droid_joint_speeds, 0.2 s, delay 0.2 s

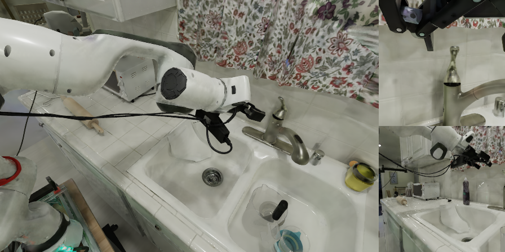R joints -31 6 12 -114 55 177 -57, 688 -298 289, 82 -22 -53, -26 -97 0, 88. Camera 187 -490 687, 51 50 -70, 70 -72 0

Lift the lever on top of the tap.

[0.00, 0.00, 0.00, 0.00, 0.00, 0.00, 0.00, 0.00]
